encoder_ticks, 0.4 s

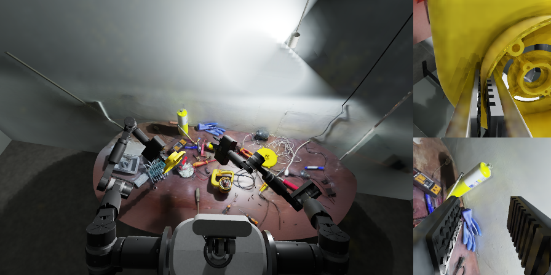R joints -49 80 45 -107 16 59 -28, 600 6 356, 76 56 -33, 58 -34 75, 34. L joints -134 -75 115 -65 -104 115 -44, 486 270 300, -60 -74 -31, 34 -58 74, 4. Camera -97 49 1439, 55 0 -83, 3 -100 2
1495,2959,2555,831,2225,2722,1725,34,528,1200,3358,1305,861,3361,1552,4

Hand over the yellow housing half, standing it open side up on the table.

1555,2976,2394,837,2238,2523,1649,32,528,1200,3358,1305,861,3361,1552,0
